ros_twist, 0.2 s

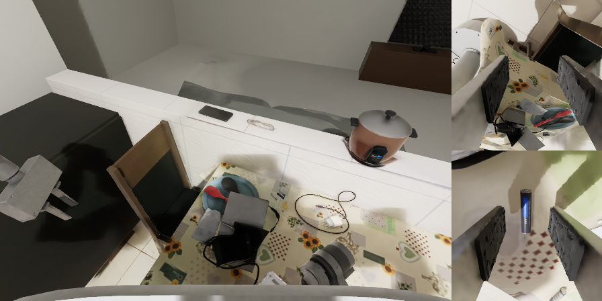R 174 -204 32, -12 -7 -99, 48 -88 0, 36. L 434 515 245, 4 -29 -96, 99 12 0, 42. Base. Camera 60 2 850, 73 1 -68, 0 -100 -1

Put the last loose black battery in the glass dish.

right_twist: {linear: {x: -0.004, y: -0.002, z: -0.055}, angular: {x: 0.00, y: 0.00, z: 0.00}}
right_gripper: {position: 0.034}
left_twist: {linear: {x: 0.000, y: 0.000, z: 0.000}, angular: {x: 0.00, y: 0.00, z: 0.00}}
left_gripper: {position: 0.042}
cmd_vel: {linear: {x: 0.000, y: 0.000}, angular: {z: 0.00}}
